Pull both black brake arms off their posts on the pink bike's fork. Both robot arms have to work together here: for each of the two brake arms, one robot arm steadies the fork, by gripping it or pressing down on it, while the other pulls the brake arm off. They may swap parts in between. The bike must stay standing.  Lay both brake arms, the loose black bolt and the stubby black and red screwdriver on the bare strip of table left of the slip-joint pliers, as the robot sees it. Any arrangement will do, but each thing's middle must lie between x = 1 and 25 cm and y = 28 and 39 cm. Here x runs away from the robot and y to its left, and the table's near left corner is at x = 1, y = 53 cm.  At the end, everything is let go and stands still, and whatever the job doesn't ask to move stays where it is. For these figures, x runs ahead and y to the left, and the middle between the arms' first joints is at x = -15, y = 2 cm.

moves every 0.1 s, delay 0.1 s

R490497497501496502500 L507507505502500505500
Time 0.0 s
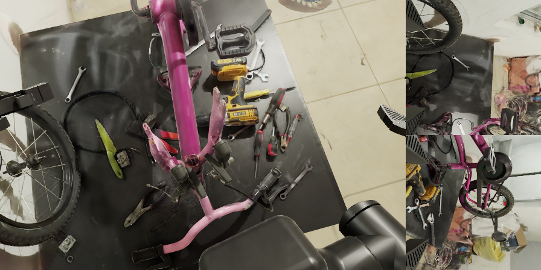C572 R595656331429528565568503573108e631695238 L418625308484583554595498530108e427584194

R481494494503493504500 L514513509504500509500
R470490492505489507494 L529527514506501516491
R462488489505485508494e493507500 L535536520509501522491
R460486488505484508491e495504502 L538552519509505524483
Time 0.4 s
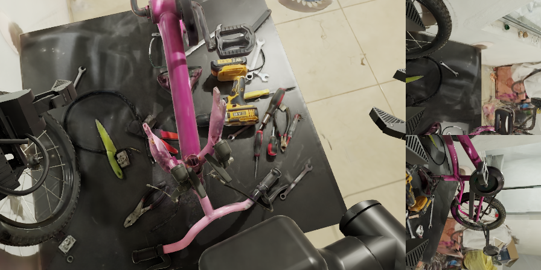C572 R583651327418518554555503583105e628697241 L426633315466570563593516533103e428584193

R463488490504485508494 L532559520511507524487
R462485490505485508492 L521566518510511523480
R462483489505484508494 L512570515509513521485
R462482489504483507491 L500562508508514519476
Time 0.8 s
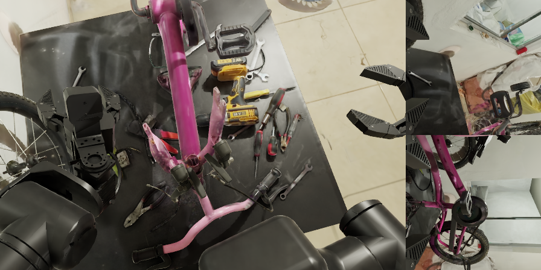C572 R570646324408507538538502592097e626699244 L434650324455542579587540528085e426585200

R462482488504483507493 L495556502505516519482
R463480488504484506490 L493537494503516519474
R463480488504483506493 L497525487500517519481
R464479488504483505489 L505506477499519519476
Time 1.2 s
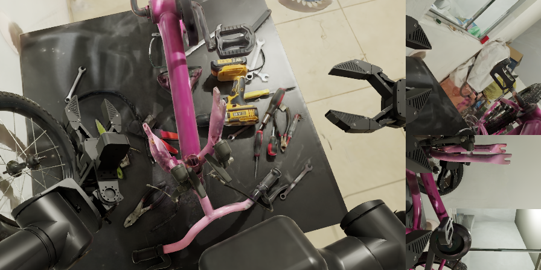C572 R554639319401497515515499599087e624700255 L434666325468521592577563512058e420592210

R464479487503482504492 L511497469497520518484
R465478487503482502487 L518485462497521517484
R466478487502482501490 L521479457498522516490
R466478486502482499485 L526472455499522514494
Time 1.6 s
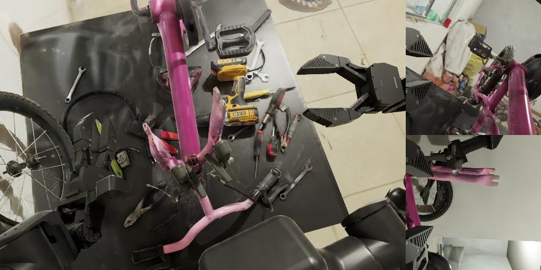C572 R540630314401492490490495599075e624695270 L442665312496520598556581486036e422589194

R466478486502482497489 L529468455500523512500e537488438
R466478486502483494491 L533465456501524512500
R466478486501484492495 L532464458502523512500
R467478486502486489500 L536463461503524512500
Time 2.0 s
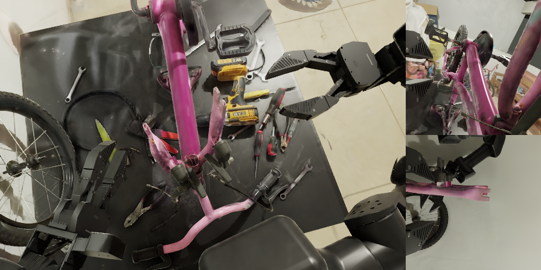C572 R526621308406497465465495593062e626681288 L458653292529523593531589468032e434585170

R468479487502488487500 L538463464503525512500
R475483491503493489500 L541463467503526512500
R482487495503496492500 L544463470504526512500
R491492496502497496500 L543467474504524511500
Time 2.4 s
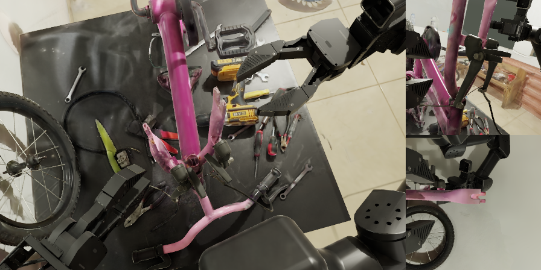C572 R513614303414514451450500587060e628656301 L477637275560528575499594465032e441586160

R498495498 L540471476503523510500
R500499500 L529479483502517507500e494501504
L519486489502511505500e494501504
L510494494501505502500
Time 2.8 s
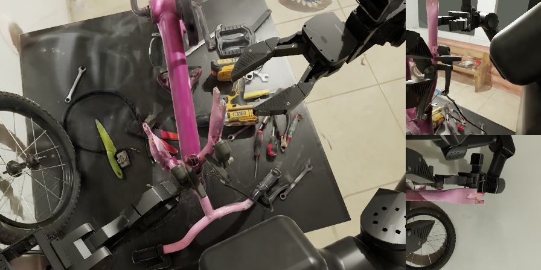C572 R513612303415515450449500586060e626653304 L489628267573533560482594470032e440586161

L503498499
hold
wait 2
R495500492499501501494
R490501483499501501494
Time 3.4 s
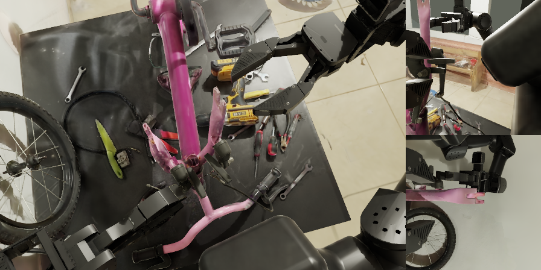C572 R512612302414514451450500587059e625653304 L491627266574533558481594471032e440586161

R484503478500500500495 L508503501500501501500
R480503479 L516506501
R481503482 L519508504500501500500
R483503485 L519508506
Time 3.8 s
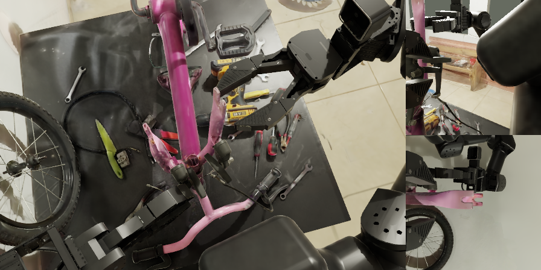C572 R504613295414513451451500587055e623655306 L495629267575533558480594472032e441585162

R491502491500500500460 L516508508
R498501496500500500460 L514507508
R500500499500500500460 L508504505500501500468
R500500500500500500473 L503502501500501500468
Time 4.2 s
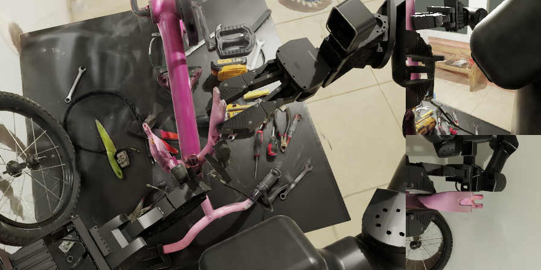C572 R502614293414513451451501587026e620655307 L500631270575533557480594472027e441583165

R500500500501500500476 L500500500500500500478
R500500500501500500475 L499499500500500500491
R500500500500500500475 L499499500501500500490
L499499500501500500490
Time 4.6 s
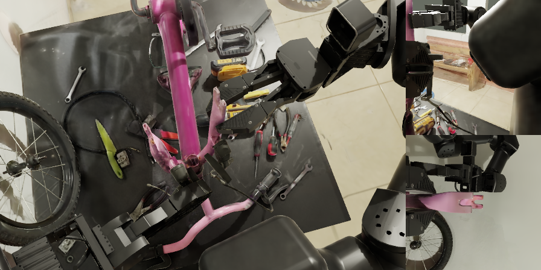C572 R502614293414514451451500587026e620655307 L501632270575533557480594472010e441583166

hold
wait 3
L503499496
L506499491
L509499487
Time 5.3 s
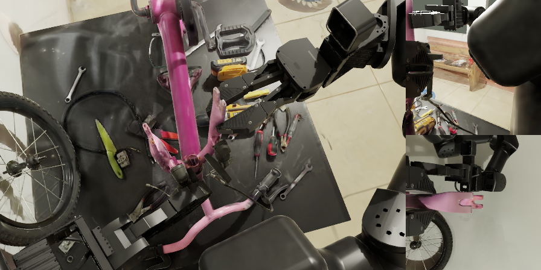C572 R502614293414514451451500587026e620655307 L501632269575533557479594472010e442584164

L510498485
L508499487
L508500487
L505502492
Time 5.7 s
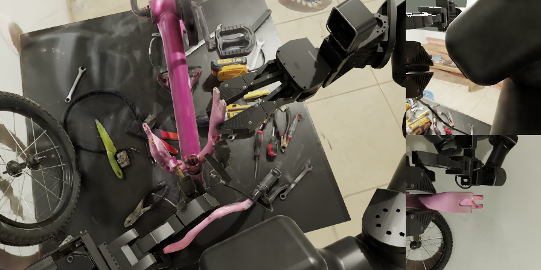C572 R502614293414514451451500587026e620655307 L504631264575533557480594473010e445585159

L503501497
hold
L501502499
L501502499
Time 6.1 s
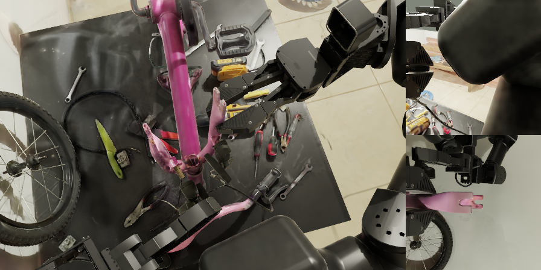C572 R502614293414514451451500587026e620655307 L505631263575533557480594473010e446585159

L501502499
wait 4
L495510498495502502490
L490519496491503503490
L481532496486505505490
L474544494481507507490
L470551495479506508490
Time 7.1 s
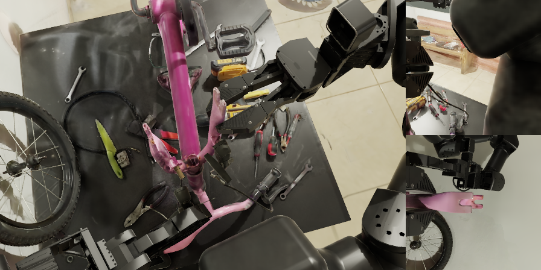C572 R502614293414514451451500587026e620655307 L499642260576547545470586459010e442582167

L469555495478506509490
L467556497480504510490
L466556499483501511490e483502544
L465556504488497513490e486504532
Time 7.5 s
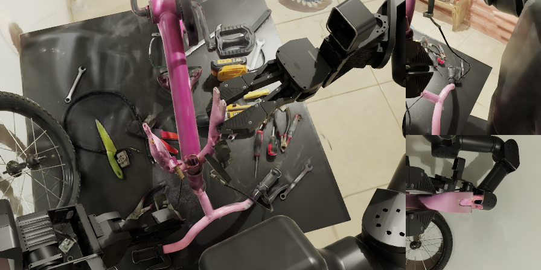C572 R502614293414514451451500587026e620655307 L484669258567571521453563437010e434580188

L465555508492495513490
L465553511496495514490
L464552513499495514490
L465552513501498514490
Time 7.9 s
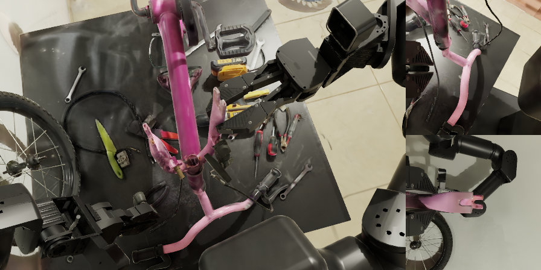C572 R502614293414514451451500587026e620655307 L470689263551583521447549431010e431581198

L465553512501500515490
L466553511500502515490
L466553509499505515490
L469549508498506513490
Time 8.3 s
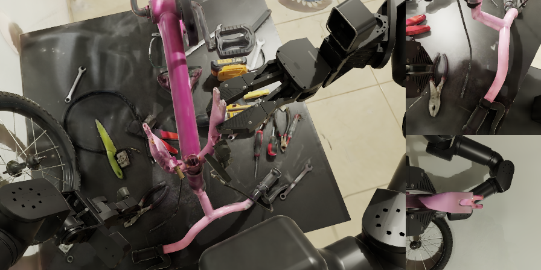C572 R502614293414514451451500587026e620655307 L454711268531592522436537433010e428585209

L471545507498506512490
L479533505499504509490
L487522503499503506490
L494510502500502503490
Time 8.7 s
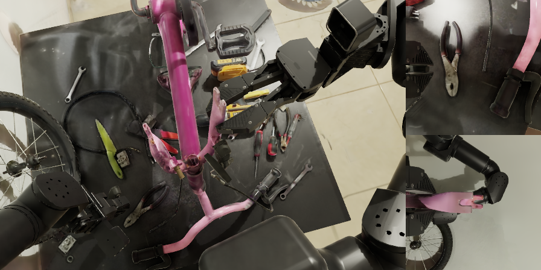C572 R502614293414514451451500587026e620655307 L443728271517597518426525438010e426590223

L498503501
hold
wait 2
L494507501
L488514501
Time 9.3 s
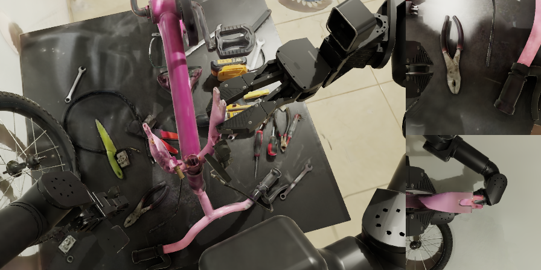C572 R502614293414514451451500587026e620655307 L443729271516597519425524438010e426592225

L483520500
L482522500500499499490
L485519500
L488515499
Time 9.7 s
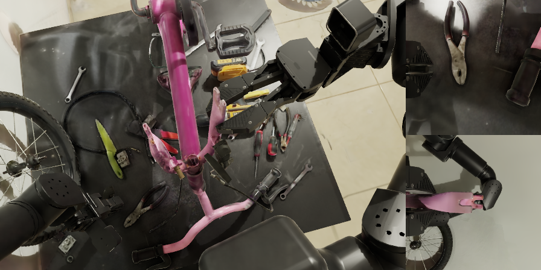C572 R502614293414514451451500587026e620655307 L437736272517597519425525439010e422597227

L491511500
L492510499
L495506500500499500514
L498502500500499500514
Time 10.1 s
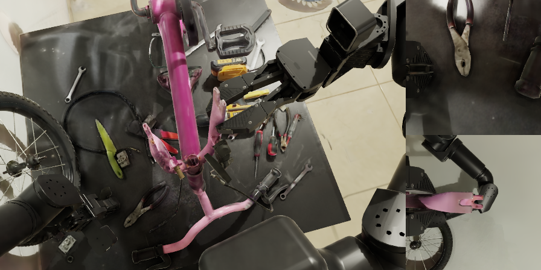C572 R502614293414514451451500587026e620655307 L434740272517597519426525438010e420600229

L499500500500500500512
L500500500500500500505
hold
hold
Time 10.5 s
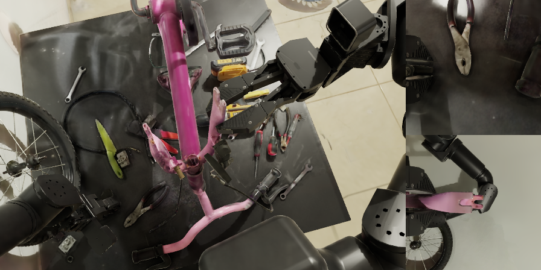C572 R502614293414514451451500587026e620655307 L433741272517597519426525438022e420600229

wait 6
L498489498
L496479496
L506462496504501494500
L517450496508502487500
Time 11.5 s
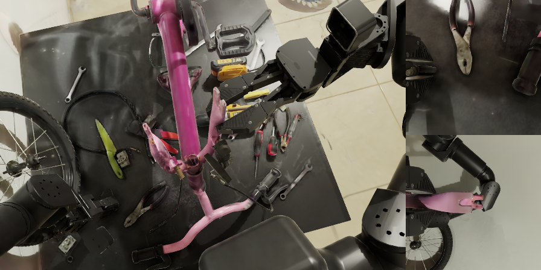C572 R502614293414514451451500587026e620655307 L434735271519596520426527439022e421597225

L524443496510503484500
L529441495509503484500
L531441492506504488506e516478465
L530441490503505492506
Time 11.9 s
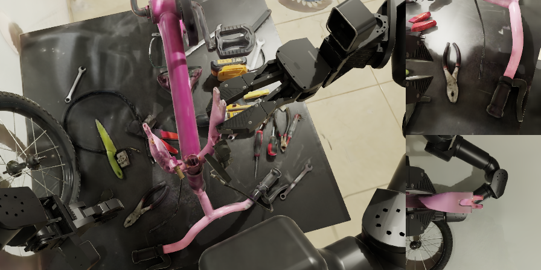C572 R502614293414514451451500587026e620655307 L445712268541587528432550446023e422590207

L532441491502503494506
L533441494502502494500
L535442496504500492500
L536443500507498490500
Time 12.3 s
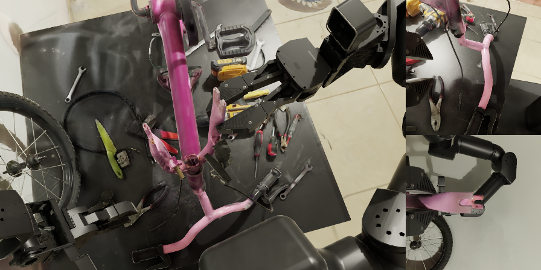C572 R502614293414514451451500587026e620655307 L459687264552580529437559449029e432581196

L537444501509498487500
L538445503511497484500
L539446505512496482500
L540446504513496481500
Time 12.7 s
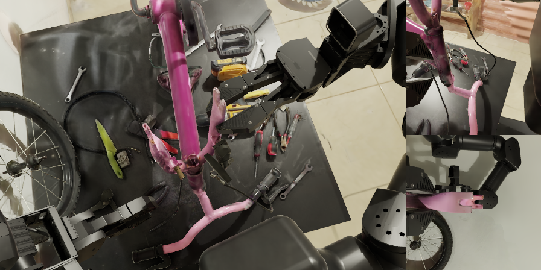C572 R502614293414514451451500587026e620655307 L475664266566563541454577456029e438579183

L540446505515495480500e500512464
L541447506515495479500e498514465
L538452505515496480500
L535457505514496482500
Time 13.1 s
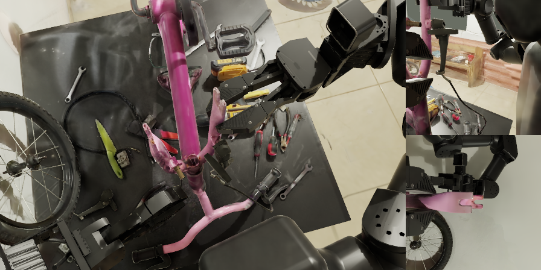C572 R502614293414514451451500587026e620655307 L492641269577530557484595472029e438583170

L526469503510497487500
L519481500506499492500
L509491500503500496500
L504498499
